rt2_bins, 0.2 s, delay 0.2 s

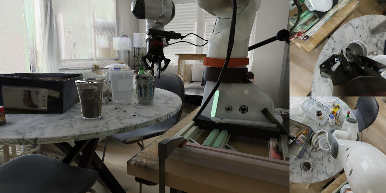R 302 -153 115, -21 38 -90, 73 67 11, 24. Camera -101 656 208, 48 -85 -20, -87 -49 0

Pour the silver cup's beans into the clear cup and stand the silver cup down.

0 128 129 126 128 129 128 207
